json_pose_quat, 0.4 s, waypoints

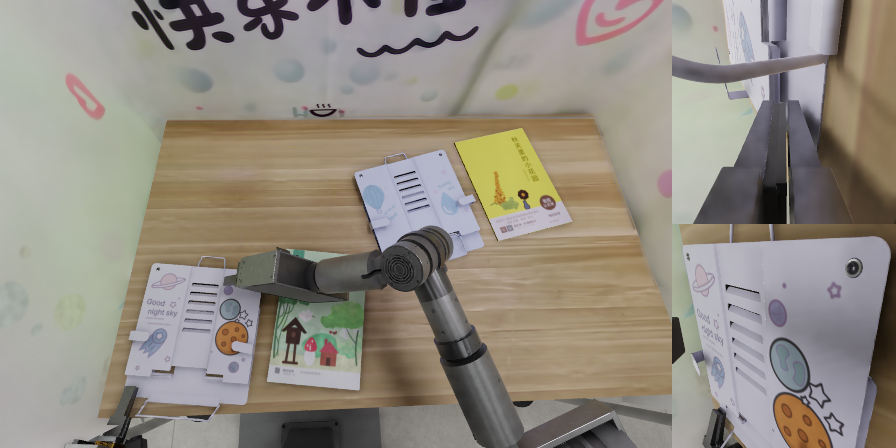R 438 70 51, 7 72 -69, -7 -69 -72, 79. L 271 266 14, 95 -7 -31, -31 2 -95, 0. Camera 331 -49 640, 35 -5 -94, -4 -100 4
{"right": {"position": [0.438, 0.070, 0.051], "rotation": [0.393, -0.918, 0.047, -0.017], "gripper": 0.079}, "left": {"position": [0.271, 0.266, 0.014], "rotation": [0.398, -0.550, 0.594, -0.432], "gripper": 0.000}}

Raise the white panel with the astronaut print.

{"right": {"position": [0.435, 0.084, 0.046], "rotation": [0.389, -0.920, 0.046, -0.020], "gripper": 0.080}, "left": {"position": [0.271, 0.265, 0.012], "rotation": [0.391, -0.553, 0.599, -0.428]}}
